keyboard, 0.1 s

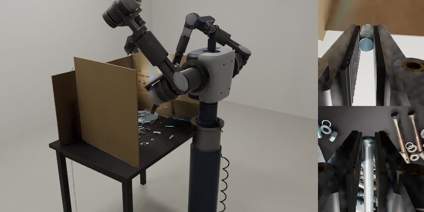R -41 756 1961, -38 93 -6, 17 1 -99, 9. L -178 327 1840, -26 54 80, -85 26 -45, 10. Camera 870, 0 34 94, 100 0 0

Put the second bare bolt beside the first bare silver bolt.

R> d35 f17 s8 k1 e4 l6 x9 L> x10
